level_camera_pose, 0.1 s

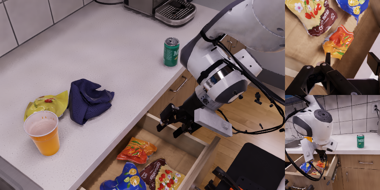R 78 760 597, -61 79 -8, -78 -62 -12, 65. Camera 949, 0 71 71, 100 0 0
R519690399439579492422438488065

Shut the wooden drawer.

R529683392440577478428436474042
